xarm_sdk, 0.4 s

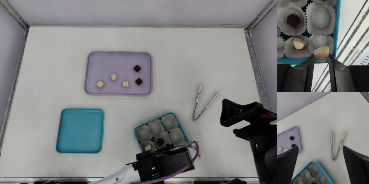R 254 -266 294, 93 -14 -33, -26 -90 -35, 86. L 106 -61 84, 9 -32 -94, -93 -38 4, 24. Camera 145 11 760, 32 0 -95, 0 -100 0
right.set_servo_cartesian([254.2, -266.1, 294.3, -133.7, -61.3, -58.8])
right.set_gripper_position(850)
left.set_servo_cartesian([106.3, -61.2, 84.4, 177.6, -19.4, -67.0])
left.set_gripper_position(240)

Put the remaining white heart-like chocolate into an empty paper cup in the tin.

right.set_servo_cartesian([254.3, -266.2, 294.6, -133.6, -61.4, -58.9])
left.set_servo_cartesian([111.7, -59.4, 86.9, 178.6, -20.7, -65.4])
left.set_gripper_position(70)
